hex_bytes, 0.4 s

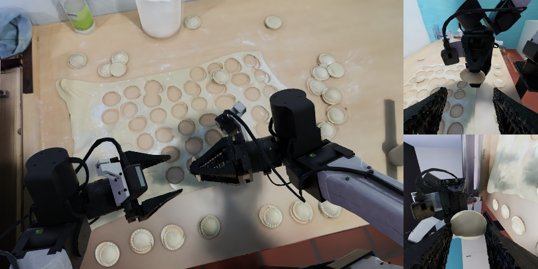R -4 536 151, -96 17 -21, 18 98 1, 45. L -56 527 140, 92 17 36, 36 5 -93, 63. Camera 696, 0 92 38, 100 0 0

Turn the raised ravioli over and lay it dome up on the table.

8008008008008008008E18037FB83F7DB8057F9546
